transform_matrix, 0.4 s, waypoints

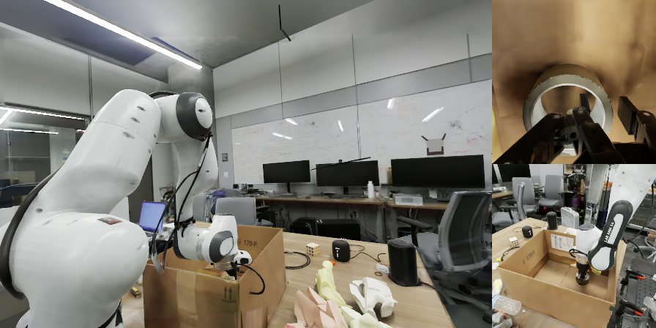R 446 98 40, 0 0 -100, -14 99 0, 33. Camera -91 -386 538, 82 57 3, 57 -82 -6
matrix: -0.991 -0.137 -0.001 0.446 -0.137 0.991 0.002 0.098 0.000 0.002 -1.000 0.040; gripper: 0.033

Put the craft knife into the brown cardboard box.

matrix: -0.955 -0.297 0.003 0.446 -0.297 0.955 0.003 0.129 -0.003 0.002 -1.000 0.158; gripper: 0.035
